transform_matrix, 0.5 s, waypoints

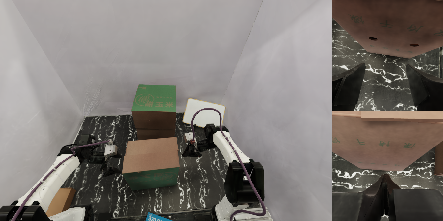R 278 -157 174, -10 89 -45, 99 13 3, 0. L 226 185 162, 16 -84 -51, -98 -21 4, 75. Camera -78 -56 867, 71 0 -71, 2 -100 1
right matrix: -0.082 0.992 -0.100 0.278 0.446 0.126 0.886 -0.157 0.891 0.028 -0.452 0.174; gripper: 0.000
left matrix: 0.148 -0.976 0.161 0.226 -0.495 -0.214 -0.842 0.185 0.856 0.044 -0.515 0.162; gripper: 0.075

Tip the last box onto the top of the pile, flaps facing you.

right matrix: -0.018 0.990 -0.137 0.268 0.414 0.132 0.901 -0.150 0.910 -0.041 -0.413 0.173
left matrix: 0.106 -0.987 0.117 0.222 -0.406 -0.150 -0.901 0.167 0.908 0.049 -0.417 0.173; gripper: 0.076
